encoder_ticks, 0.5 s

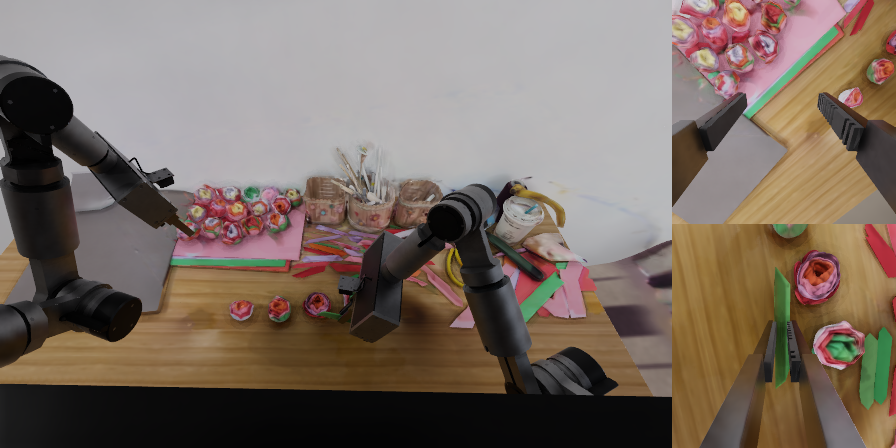R joints 134 -102 -112 -86 31 117 -36, 401 -18 72, 0 39 -92, 98 -18 -7, 9. L joints -131 -95 107 -115 -21 140 8, 528 298 191, 20 -18 -96, -68 -73 -1, 59. Torso joints 543. Base. Head 0 50. Camera 143 0 653, 64 0 -77, 2 -100 1
3575,889,775,1071,2406,3374,1636,9,557,966,3262,737,1806,3637,2138,59,543,0,0,2048,2048,2616

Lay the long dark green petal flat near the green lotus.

3642,713,645,1277,2367,3273,1566,5,557,966,3262,737,1806,3637,2138,58,543,0,0,2049,2048,2614
